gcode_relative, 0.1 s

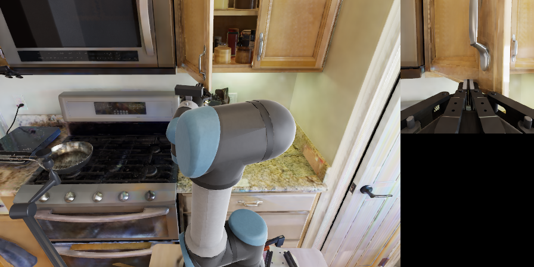R 424 143 509, 96 -23 17, -23 -97 0, 1. Camera -446 150 820, 86 -1 -52, -1 -100 0

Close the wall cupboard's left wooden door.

G91 G1 X14.5 Y-17.5 Z0.1 A0.0 B0.0 C0.6 S0.0
